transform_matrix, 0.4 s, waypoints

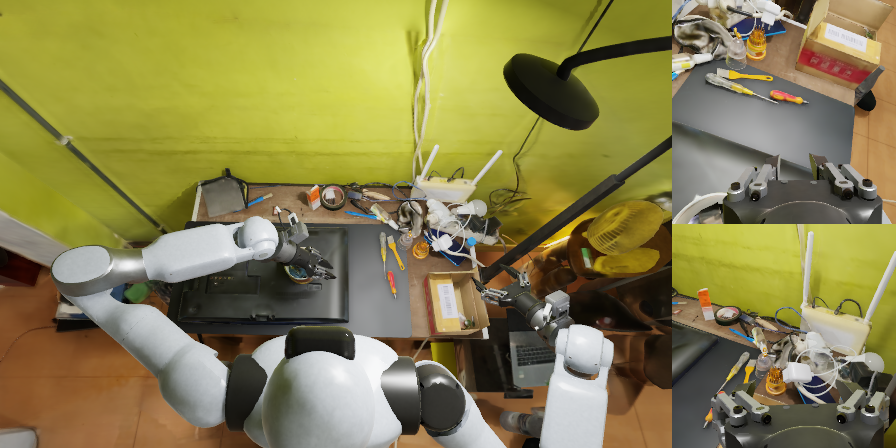R 301 -435 277, 75 33 -58, 41 -91 2, 90. L 324 -12 183, -6 -62 -78, -92 -27 28, 34. Camera 8 -16 1235, 41 -1 -91, 1 -100 1
right matrix: 0.520 0.413 0.748 0.301 0.251 -0.910 0.329 -0.435 0.816 0.017 -0.577 0.277; gripper: 0.090
left matrix: 0.382 -0.922 -0.059 0.324 -0.740 -0.267 -0.617 -0.012 0.553 0.279 -0.785 0.183; gripper: 0.034

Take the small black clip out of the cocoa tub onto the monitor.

left matrix: 0.437 -0.898 0.055 0.377 -0.894 -0.440 -0.089 0.082 0.105 -0.010 -0.994 0.161
